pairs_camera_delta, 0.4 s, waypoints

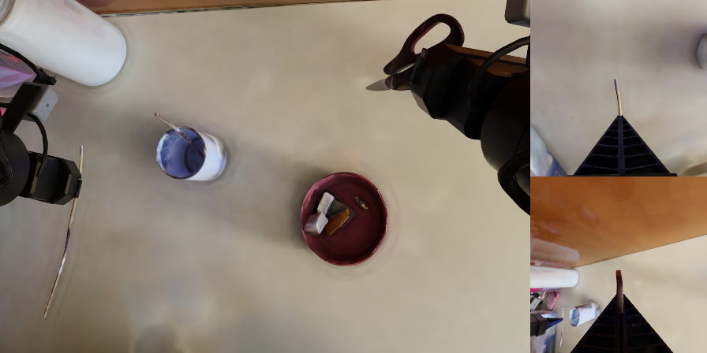R 154 -113 616, -25 -52 81, 94 8 34, 6. L -256 11 887, 28 7 96, 94 20 -29, 2. Camera 861, -24 -8 -97

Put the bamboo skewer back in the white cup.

R: position x=+0 y=+0 z=+0 rotation rx=+0.0 ry=+0.0 rz=+0.1 grip=-6 | L: position x=+46 y=-52 z=-119 rotation rx=+20.7 ry=+14.8 rz=-0.1 grip=-2
